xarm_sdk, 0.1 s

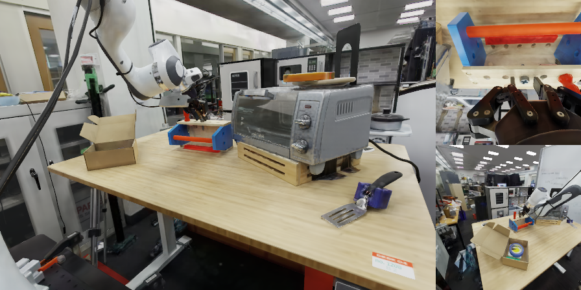R 776 140 139, 56 -3 -83, 5 100 0, 38. Camera -18 -437 299, 81 51 -28, 51 -85 -7
arm.set_servo_cartesian([775.7, 139.8, 138.8, -179.7, 33.9, 177.4])
arm.set_gripper_position(385)

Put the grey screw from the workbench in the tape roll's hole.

arm.set_servo_cartesian([785.6, 141.5, 133.8, -180.1, 35.1, 177.4])
arm.set_gripper_position(382)
